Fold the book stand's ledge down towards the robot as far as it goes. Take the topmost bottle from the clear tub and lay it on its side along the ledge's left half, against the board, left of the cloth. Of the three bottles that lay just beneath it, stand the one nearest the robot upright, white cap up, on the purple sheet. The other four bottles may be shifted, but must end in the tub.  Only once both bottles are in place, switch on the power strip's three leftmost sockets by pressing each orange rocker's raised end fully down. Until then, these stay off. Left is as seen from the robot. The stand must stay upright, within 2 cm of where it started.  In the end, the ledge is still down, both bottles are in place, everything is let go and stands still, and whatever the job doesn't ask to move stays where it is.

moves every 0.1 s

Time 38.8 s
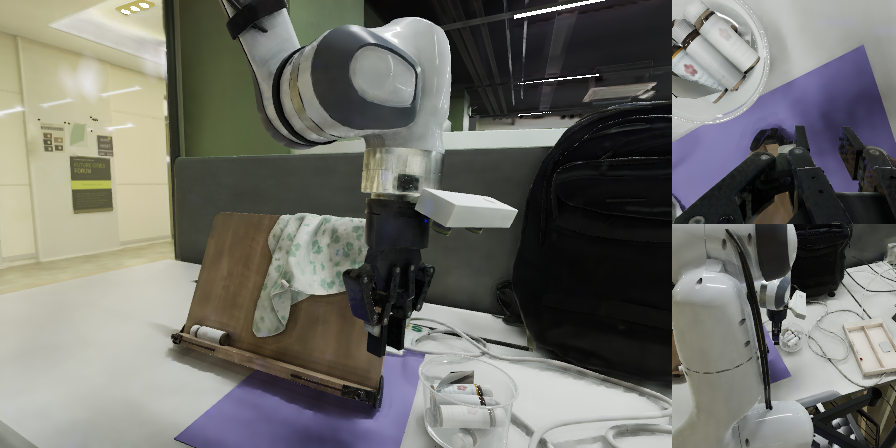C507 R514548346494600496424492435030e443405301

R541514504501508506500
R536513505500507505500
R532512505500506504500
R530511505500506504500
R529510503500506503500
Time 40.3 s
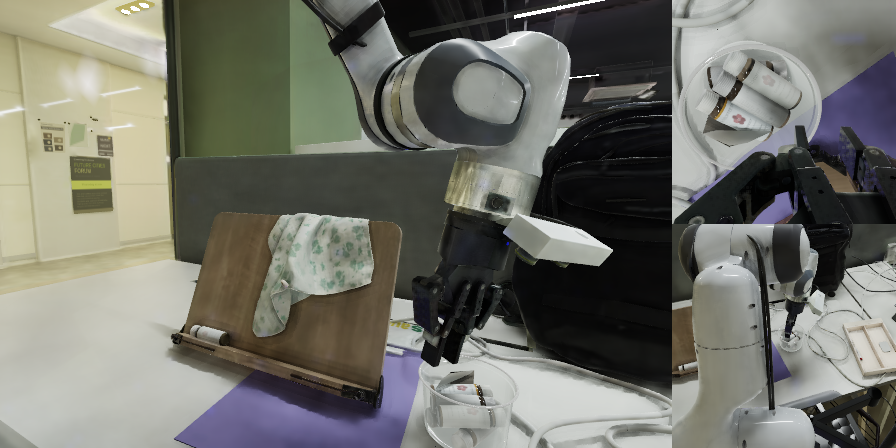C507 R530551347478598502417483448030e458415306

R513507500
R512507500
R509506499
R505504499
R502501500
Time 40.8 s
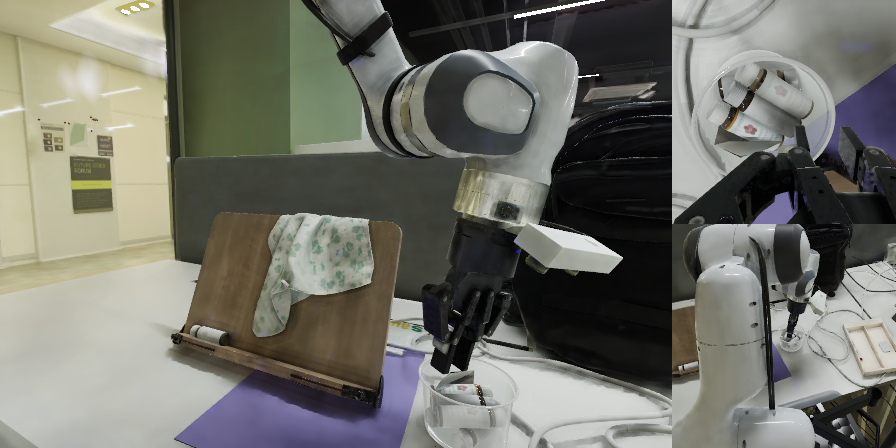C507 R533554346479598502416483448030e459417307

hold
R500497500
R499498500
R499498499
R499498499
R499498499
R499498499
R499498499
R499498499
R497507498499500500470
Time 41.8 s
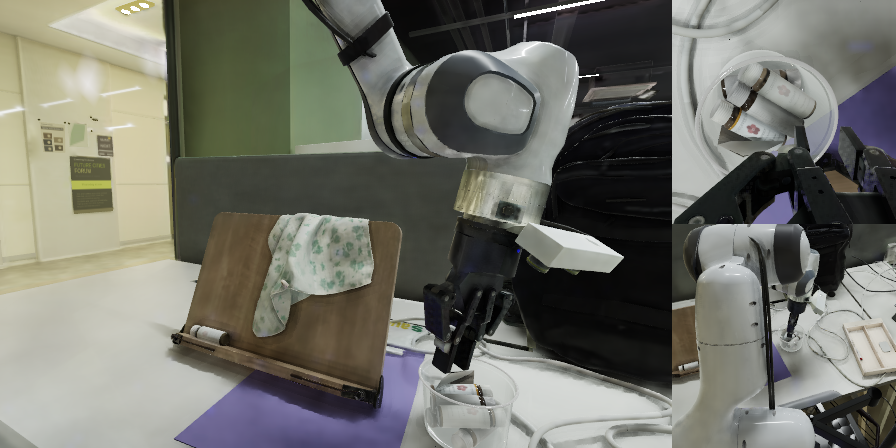C507 R534553347479598502416483448028e460417307

R496517497499500500470
R495525497499500500473
R496531497500500500484
R497533499500500500494
R498531501
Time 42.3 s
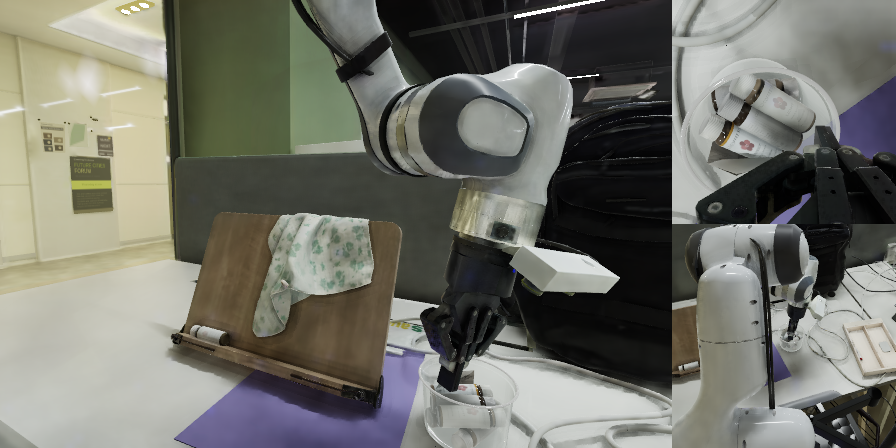C507 R532560345479598500416482449000e461419309

R500525502
R501520502
R501518502
R502514502
R502515502
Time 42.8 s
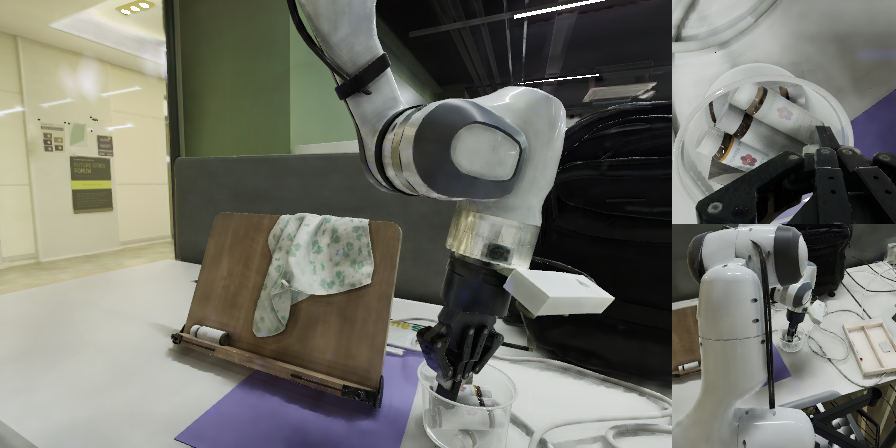C507 R532564345480598500415482450000e462422311

R502516503
R502515503
R502516503
R503517502
R503515502
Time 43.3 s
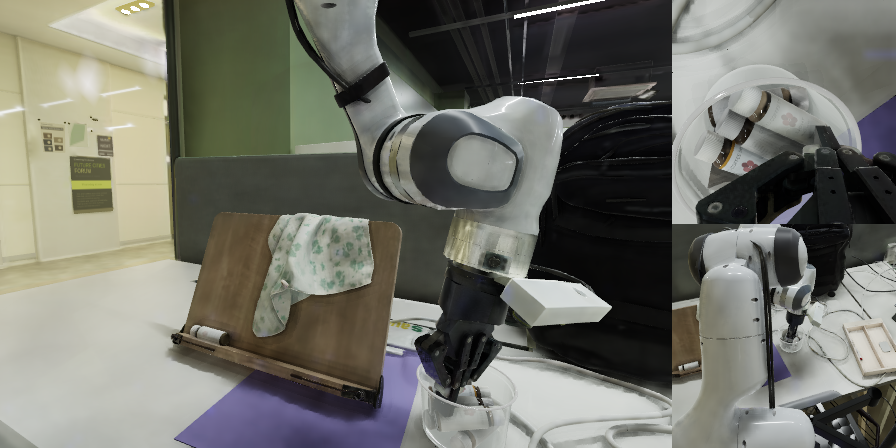C507 R531567345480598500415482450000e463423311

R503513502
R504511503502498501500
R504510503502498501500
R504510503502498501500
R503509503
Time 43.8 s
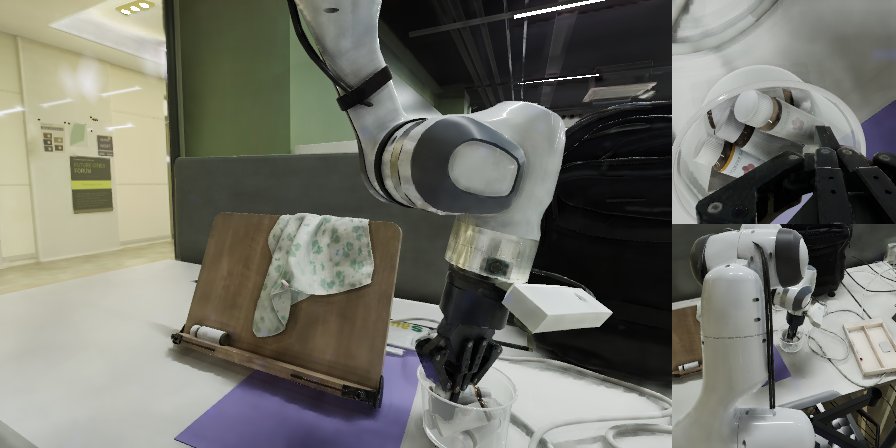C507 R532568345479598501416483449000e464423311

R503509502
R502508502
R502508501
R501508501
R501507500
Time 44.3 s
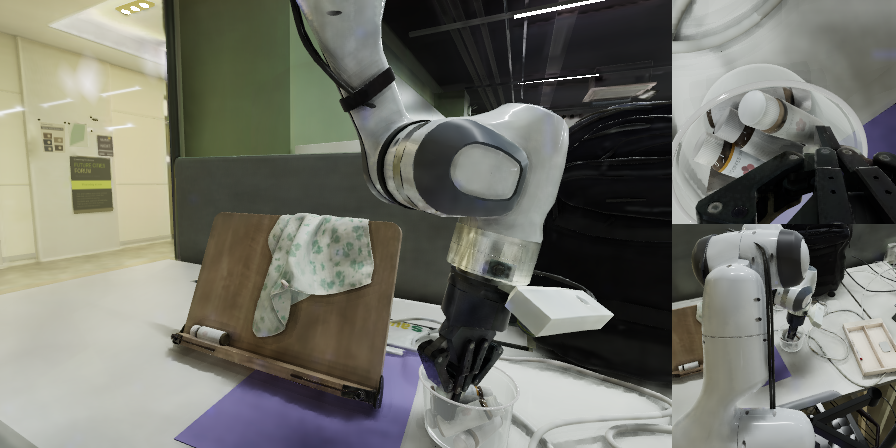C507 R532568346479598501416483448000e464424311

R501506500
R501506500
R501506500
R501505499
R501505499
R501505499
R501504499
R501504499
R500504499
R500504499
R500504499
R500504499
R500504499
R500504499
R501496499
R502489500
R503482500500497499500
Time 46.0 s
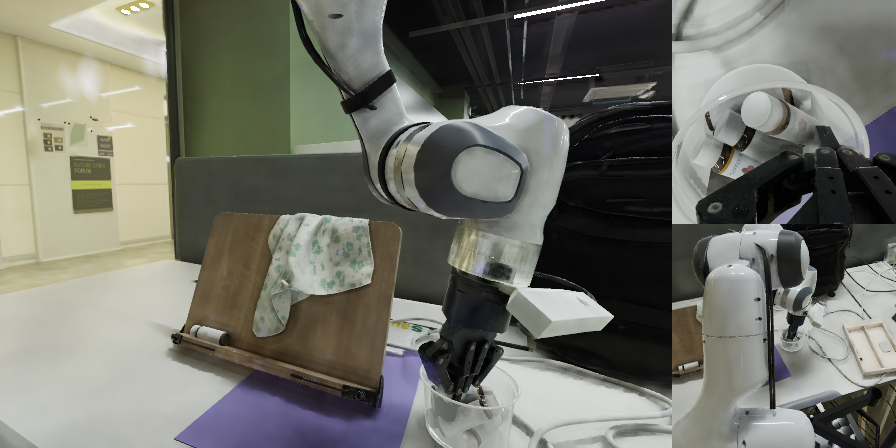C507 R533568346479598502416483448000e465424311

R504475499500494499500
R504472498500487497500
R503471496499481496500
R502473495498477494500
R500476495498475494500
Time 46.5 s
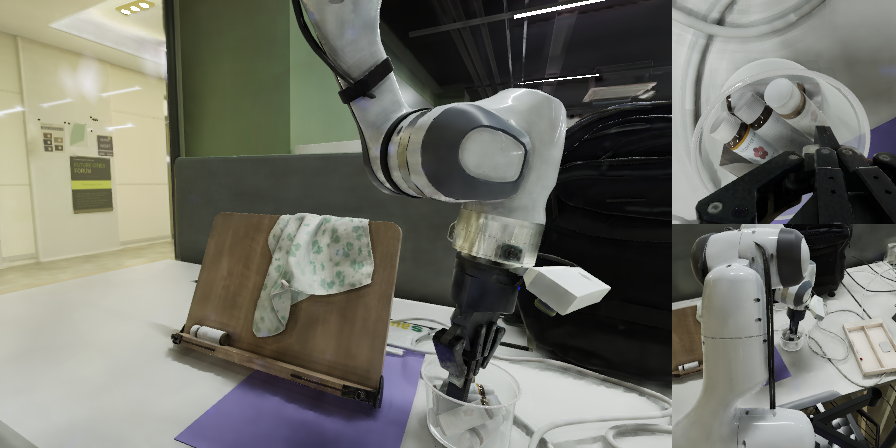C507 R536564347484599499426487434000e464423311

R499480495498474493500
R498482495499473493500
R496484495499473492500
R495483494499473492500
R495483494499473492500
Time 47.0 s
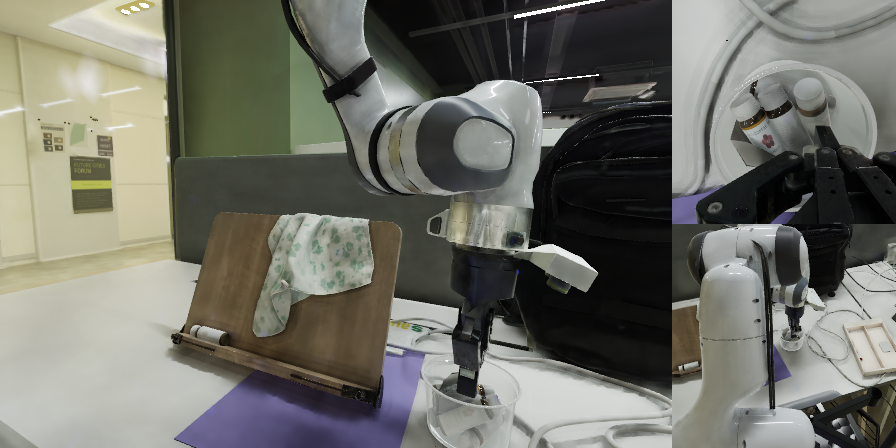C507 R540562347493600495450492414000e462421310

R494482494499473493500
R494481494499473493500
R494481494499473493500
R492483494499480495500
R490485494500488497500
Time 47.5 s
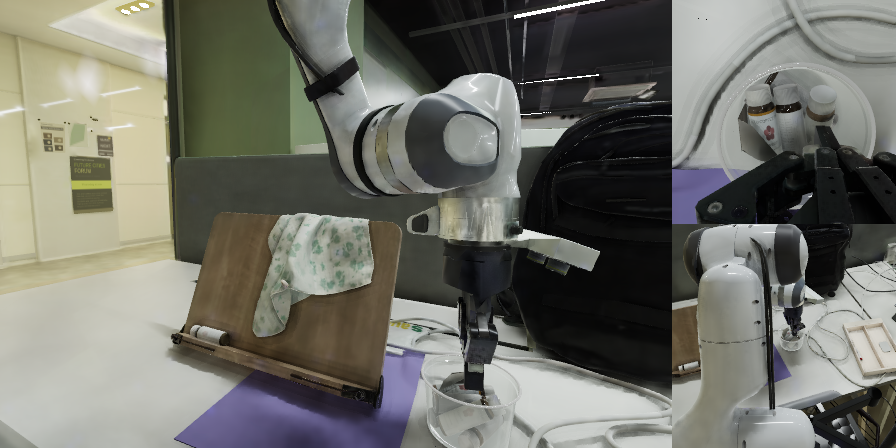C507 R541560348502600494477495403000e460419309

R489486494500494498500
R490487494500497498500
R490487494
R490488494
R491488495
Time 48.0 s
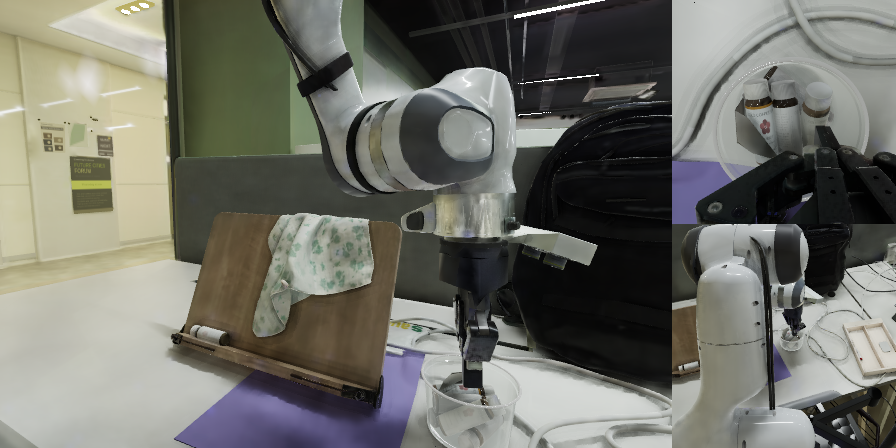C507 R540559347504600494481495402000e459417308

R492491497
R495495499
R498499500
hold
R502503500
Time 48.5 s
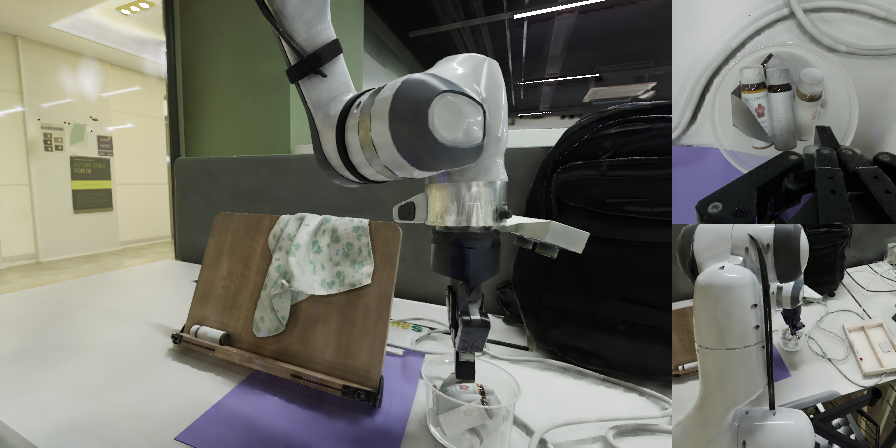C507 R538556346504600495482496402000e457415306

R503503500
R504503500
R504503500
R504503500
R504503500
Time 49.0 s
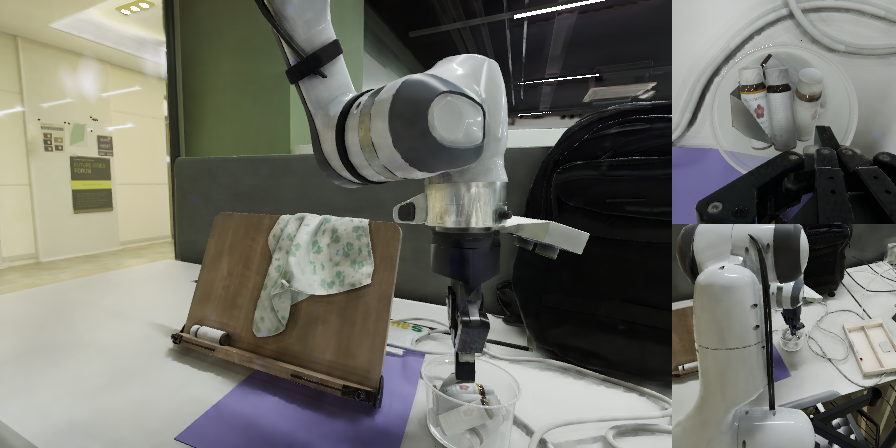C507 R538556346504600495481496402000e457415306

R503502500
R503501501
R503500502
R503500502
R502500502
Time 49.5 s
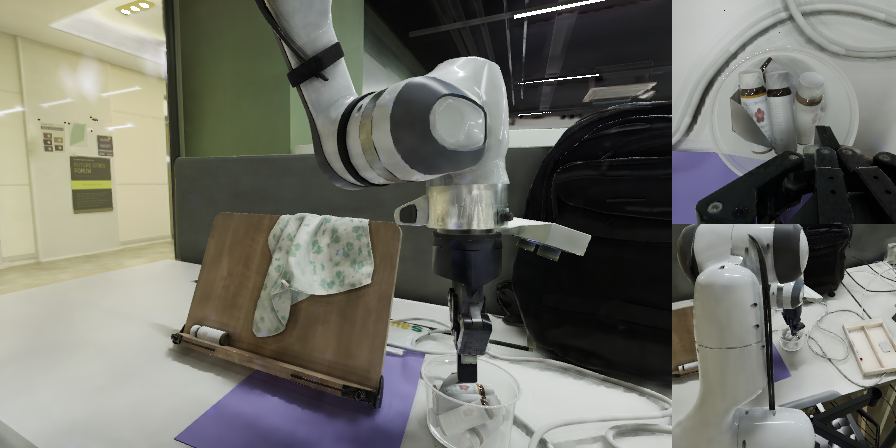C507 R539557346505600494481495402000e457415307

hold
hold
hold
hold
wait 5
R501502499499501501530
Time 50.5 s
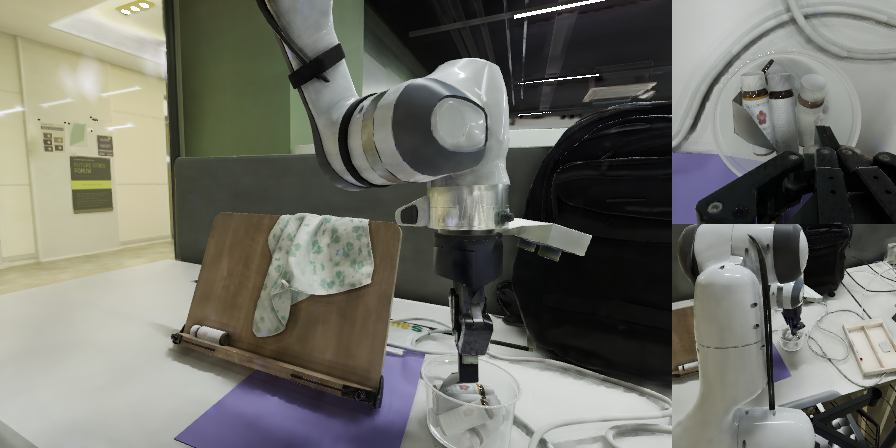C507 R539557346505600494481495402001e458416307

R504504498499503501530
R506507498500504501527
R508509499500505500516
R508511499500505500507
R509511500501505500500
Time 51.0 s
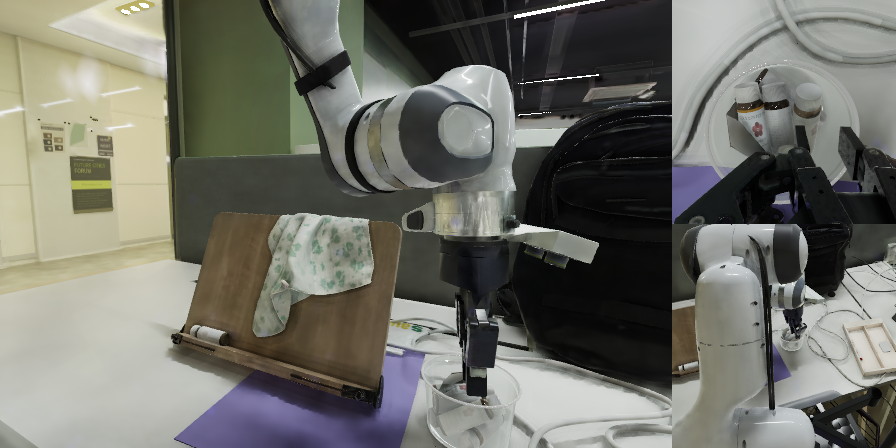C507 R541559345504600493476494403030e459417308

R507512501501504500500
R506513502501503501500
R504513503
R503513503
R503510503
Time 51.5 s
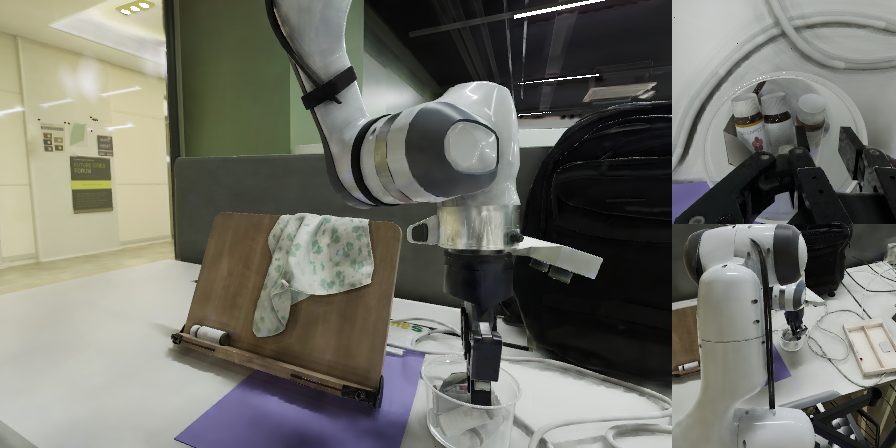C507 R542563345504600491475493404030e461420310

R502511502
R501511502503501500500
R501510503503501500500
R502508503503501500500
R502506503503501500500
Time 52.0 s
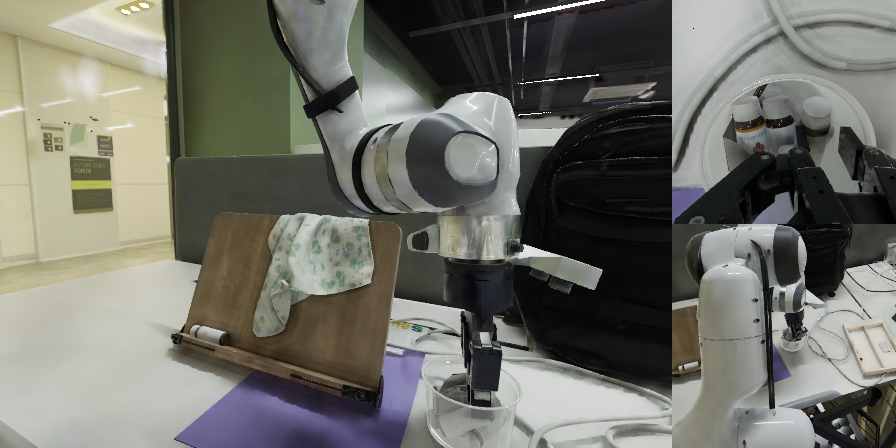C507 R542565344503600491474492404030e462421311

R502504504503501500500
R502503504503501500500
R502503504503501500500
R502503503503501500500
R501502503
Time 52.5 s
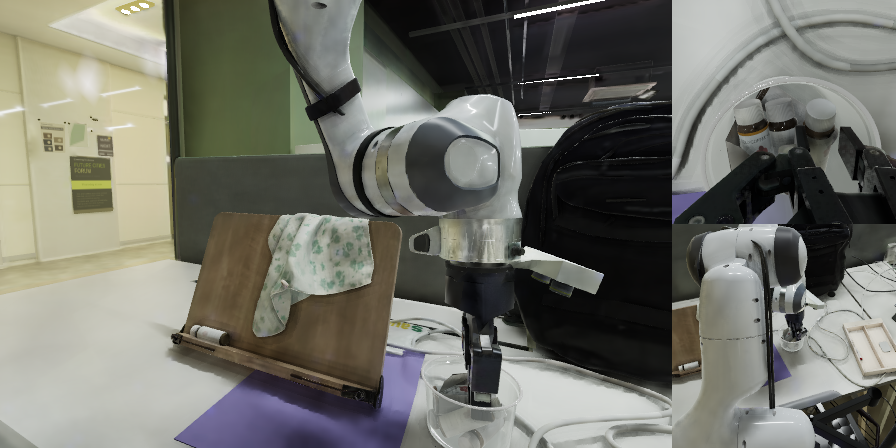C507 R542566345503600492473493404030e462422311

R500501502
R500501502
R499501502
R499501502
hold
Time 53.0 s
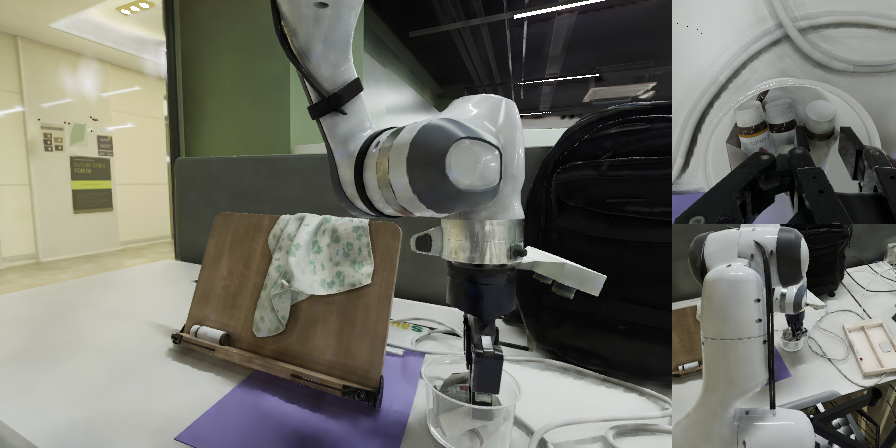C507 R543566345503600494473495404030e463422310

hold
hold
hold
hold
R499501499500500500470
R499501499500500500470
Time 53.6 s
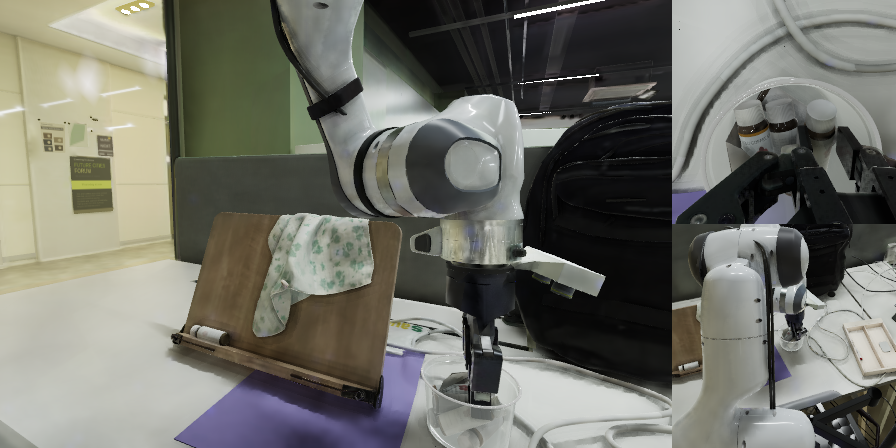C507 R543566346503600494473495404024e463422310

R499500499500500500473
R500500499500500500478
R500499499500500500479
R500499499500500500479
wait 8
R499492499
R498485499
R497473498
R496460497
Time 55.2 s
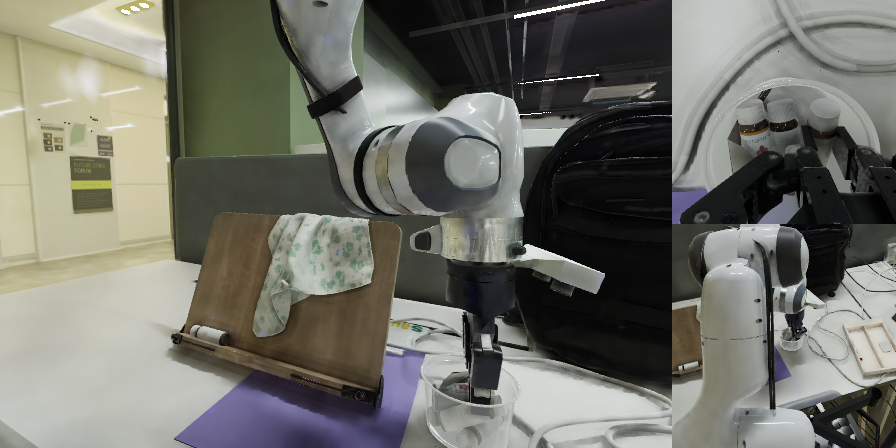C507 R543564346504600494473496404021e462421310

R493448495
R489439492
R481441489495500496490
R474445486492501492490
R466463486489503487490
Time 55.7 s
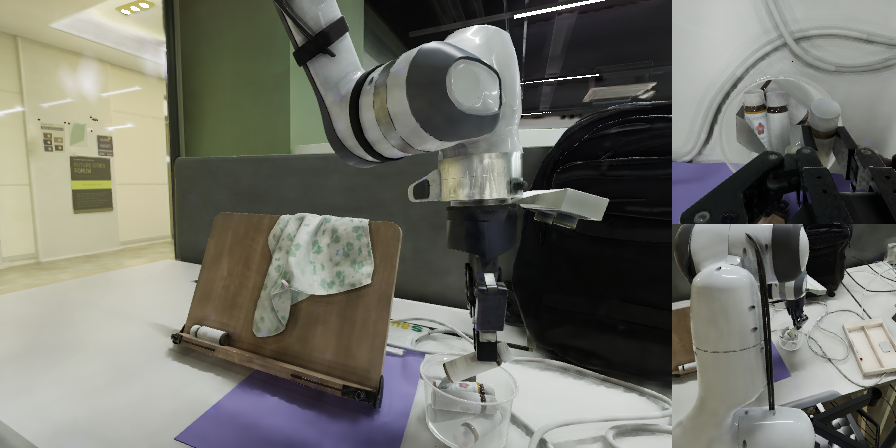C507 R542547345509599492474495404021e454412305

R461478487487504484490
R461491488487505482490
R463498489488505480490
R466501489489506479490
R469501489490505479490
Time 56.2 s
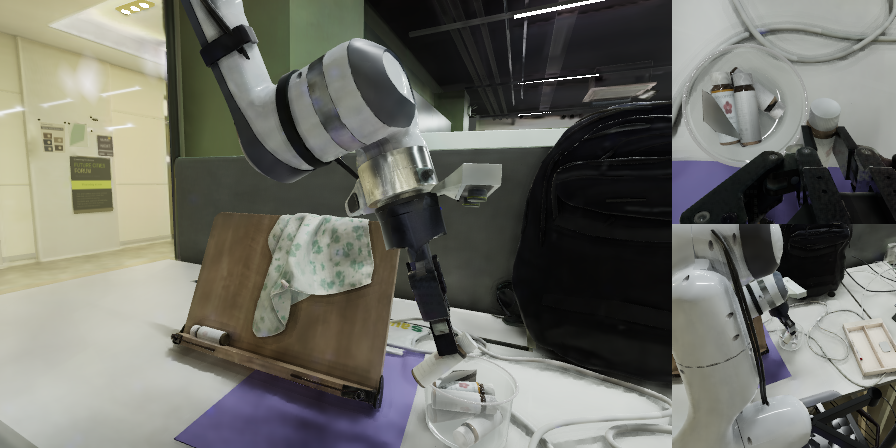C507 R530546342529592474469484406021e442407308

R469500490491505479490
R470499492492504478490
R469500493493504477490
R469500493493503476490
R467501494493502475490
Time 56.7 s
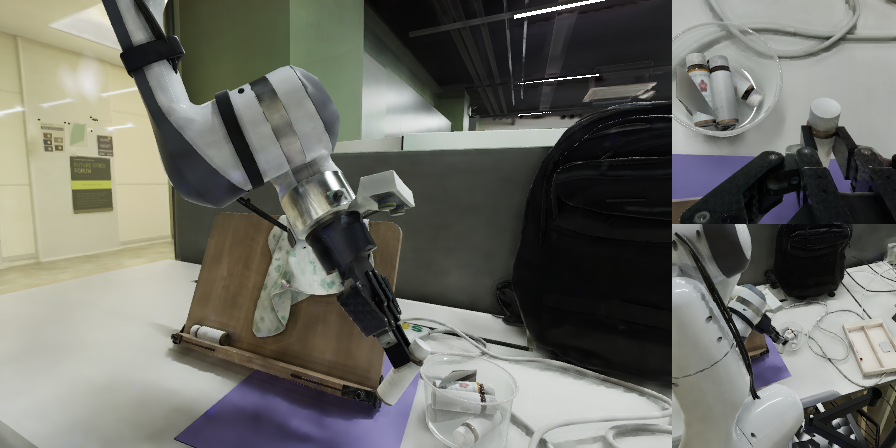C507 R518548341550579464463482409021e430408313

R466500495494500474490
R464499498497498474490
R463498501500495474490
R462497503502493474490
R463495505504492475490
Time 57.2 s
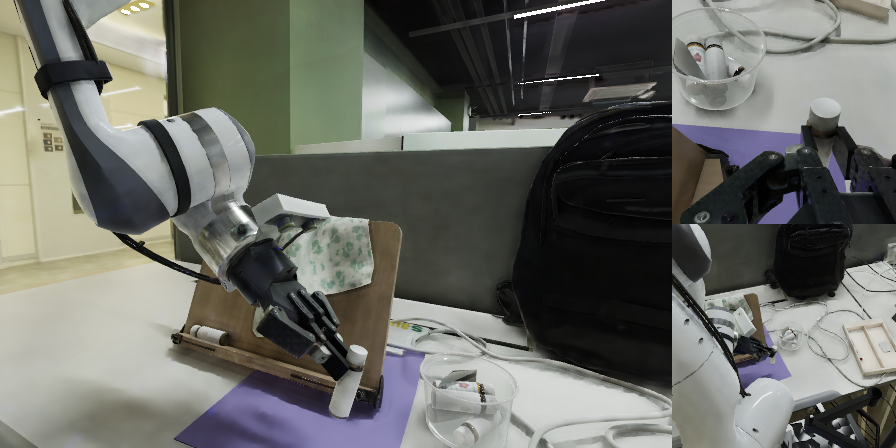C507 R501551341571561465464488407021e417410319

R475494504504494481490
R480498504504495483490
R485501504504495485490
R487503504504495486490
R490502504504496487490
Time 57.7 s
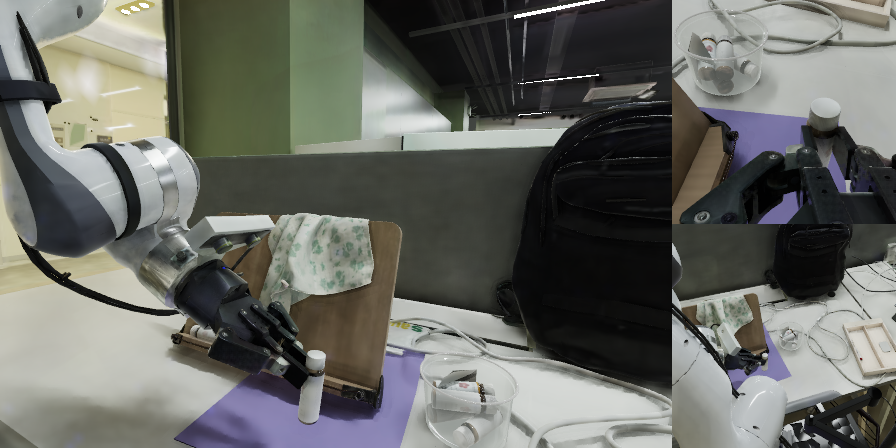C507 R492554342581551470469495405021e407414323

R495503504504497490490
R500503504503497492490
R504503505503498493490
R506502507503498494490
R505503509504498495490
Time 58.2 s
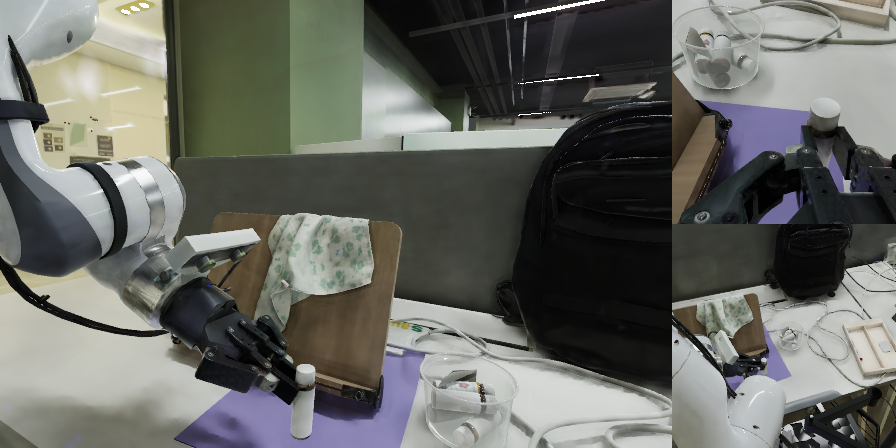C507 R490557341583547471470496405021e403418326

R505504509504498495490
R504506509504498496490
R504504509504498496490
R504502509504499497490
R505500509504499497490
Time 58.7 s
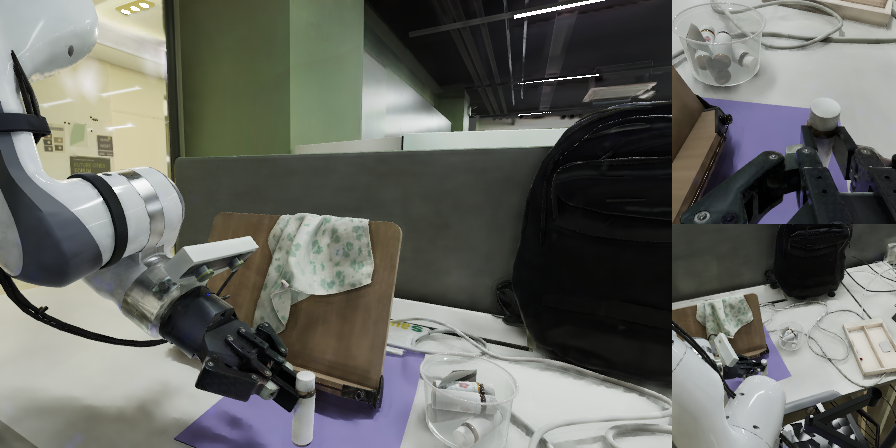C507 R490559341584546472470496405021e402421328

R504499509504499497490
R504498508505499498490
R504498507505499498490
R503498506504499498490
R503498504
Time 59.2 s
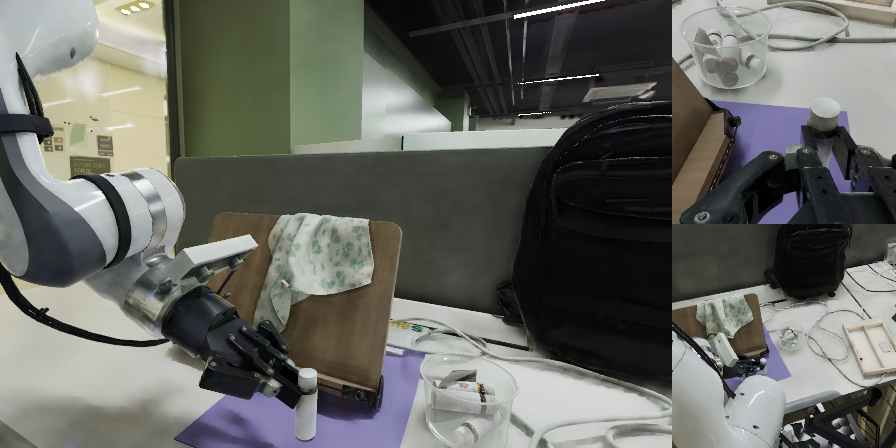C507 R490559343585545474471500404021e402421329

R502499502
R502499501
hold
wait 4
R500504500
R500509500500500498490
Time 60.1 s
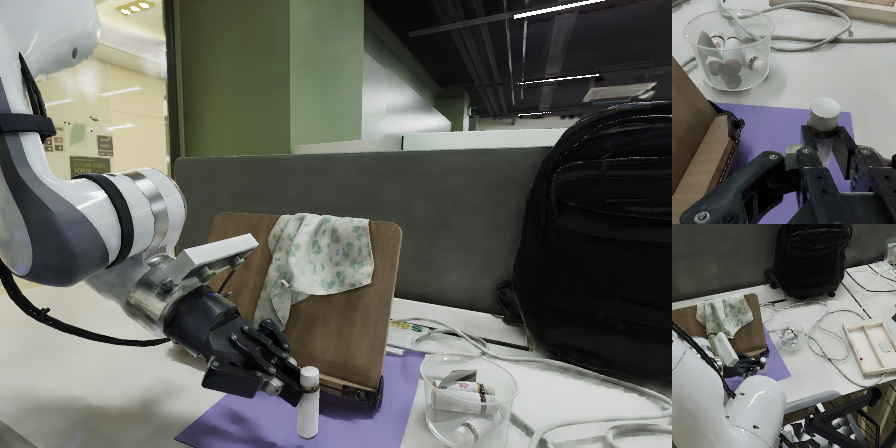C507 R491559343585545474471501404021e402421329

R500509500
R499512501
R498513501500501498490
R497512502
R497512501
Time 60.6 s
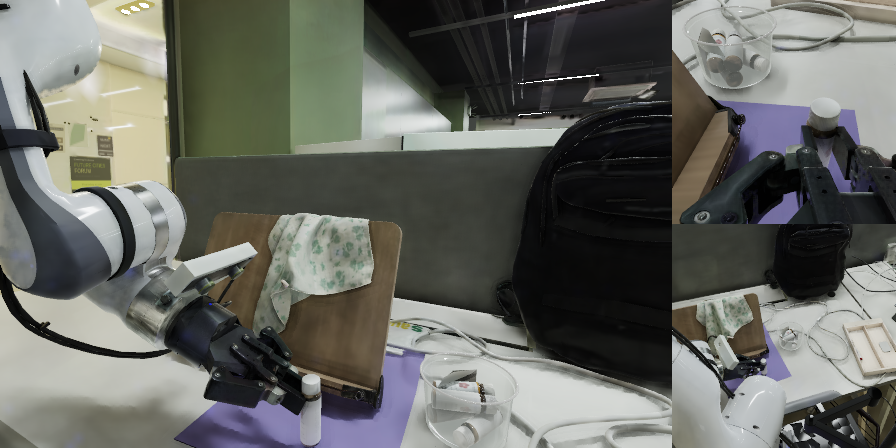C507 R492562344587543475472501404021e401425332

R497511500
R497511499
R497512498
R497510498
R497508498
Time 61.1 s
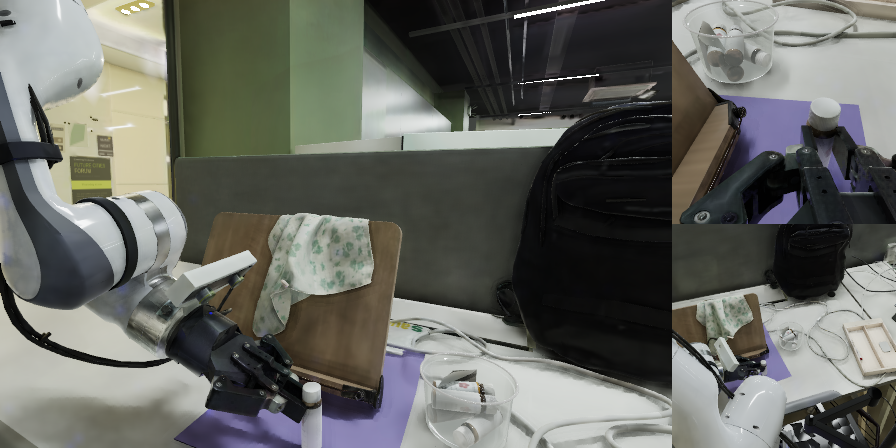C507 R492565344587542475472501404021e400428334

R496506498
R496504498
R496504498
R496504499
R496504499
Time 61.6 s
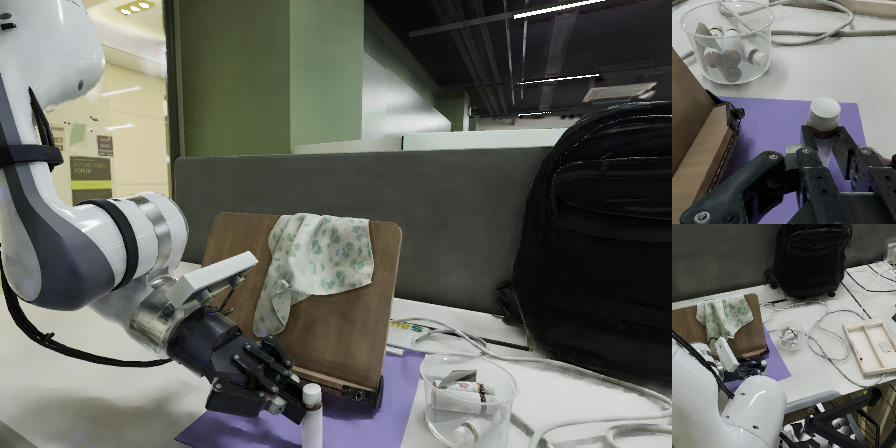C507 R492565344587542474470503405021e400428334

R496504499
R496504499
R496504499
R496504499
R497504499
R497504499
R497504499499499502523
R497504499499499502523
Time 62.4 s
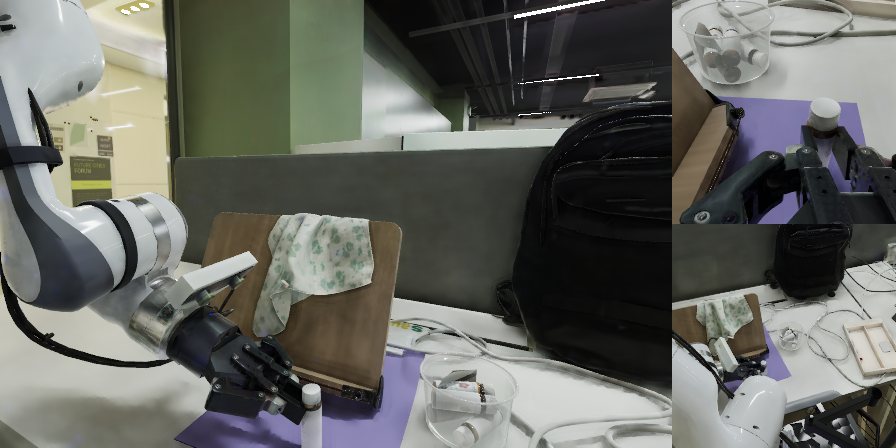C507 R491565344587542474470502405025e400428334

R497504499499499502523
R500499499499500500514
R503496500
R504495501
R504495501
R503495501
R503495501
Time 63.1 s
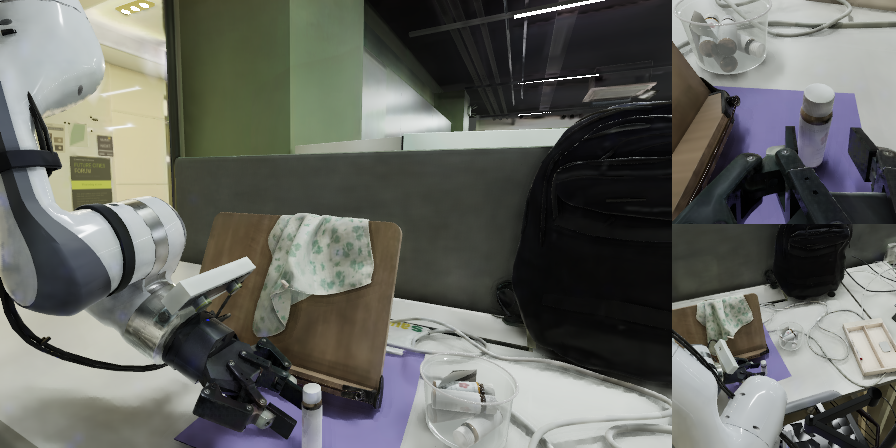C507 R490567343586543473470502405044e400429335

R502495501
R501496500
R500497500
R499497500
R499497500
R499497500
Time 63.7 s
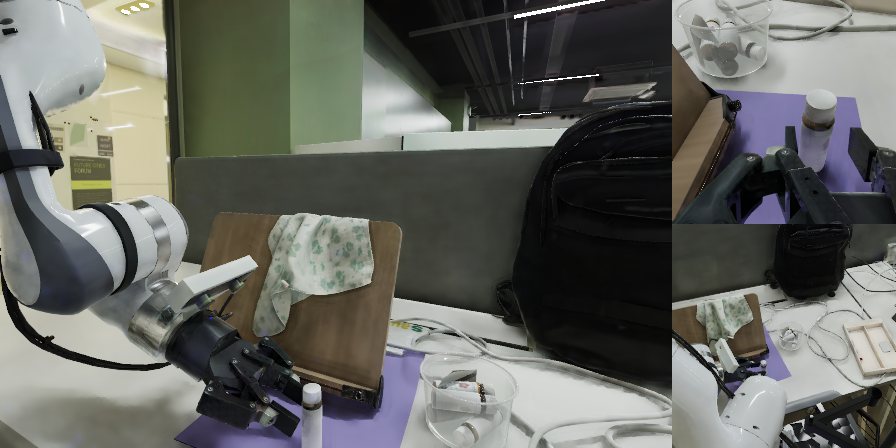C507 R491566343586543473470501405044e400429335

R499498500
R498498500
R498499500
hold
hold
hold
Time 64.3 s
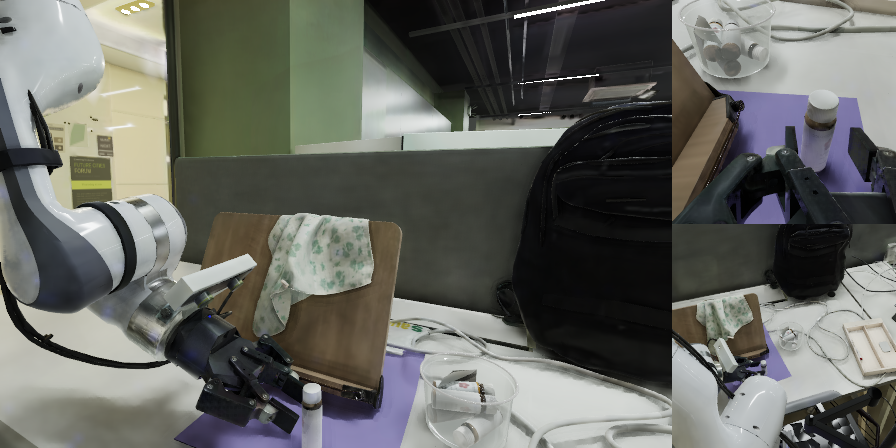C507 R491566344586543474470501405044e400428334

R500500498
R500500498
R500500498
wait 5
R492494502
R484489505
R475482509501501500500
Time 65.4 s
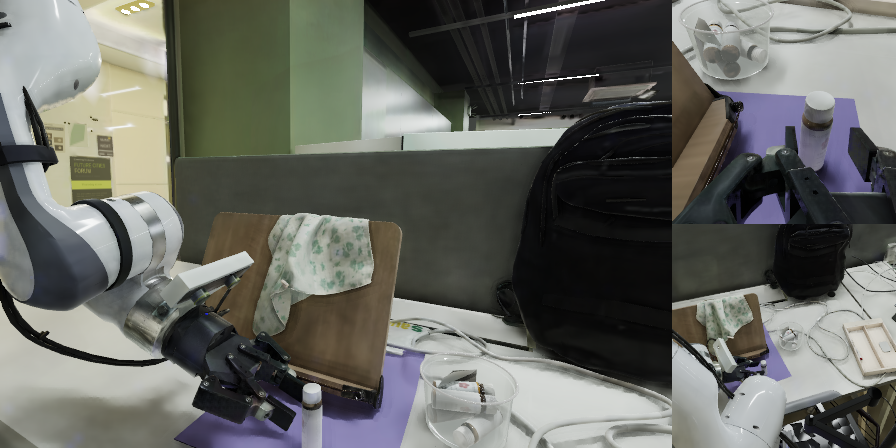C507 R489564344587542473470502405044e399427333

R468478512502501501500
R465476518506504501500
R464476523509507501500
R466478524510509502500
R468478528512511502500
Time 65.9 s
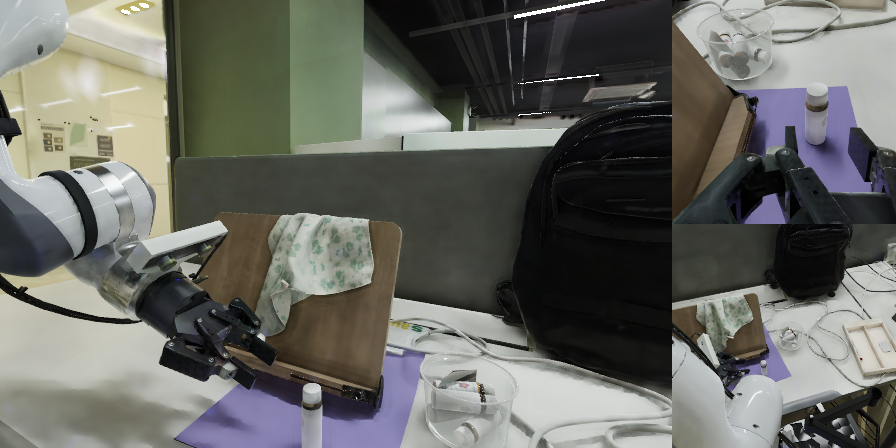C507 R477556351585545472463511408044e398419325

R469479532513512501500
R471480534513512501500
R471480536514512500500
R470480537515512500500
R471481536515512499500
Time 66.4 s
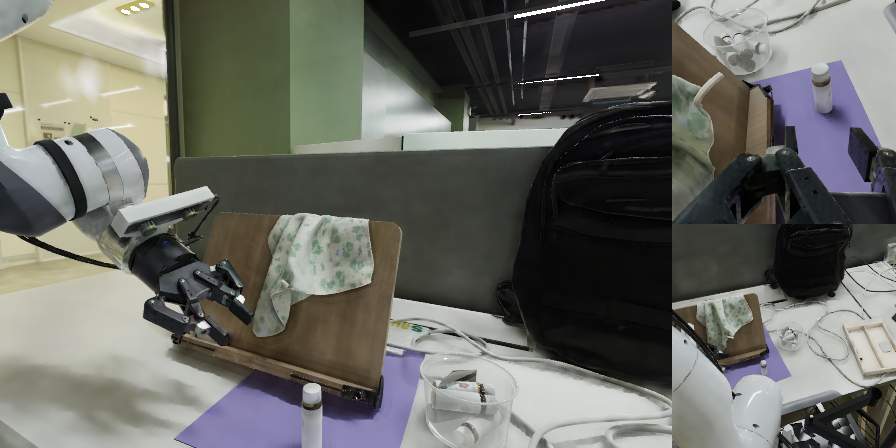C507 R467548362579553468450524417044e399413320

R470481536515512499500
R470481536516513498500
R471482536516513498500
R470481537516513498500
R469481538516513498500
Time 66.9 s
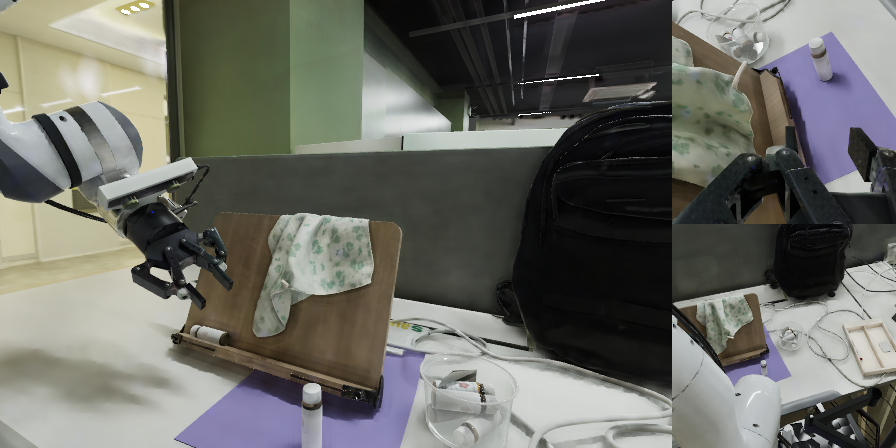C507 R456540373573559467438537430044e399411317

R470482537515513498500
R469485538516514498500
R468487539516514498500
R469489538516514498500
R468492539516514498500
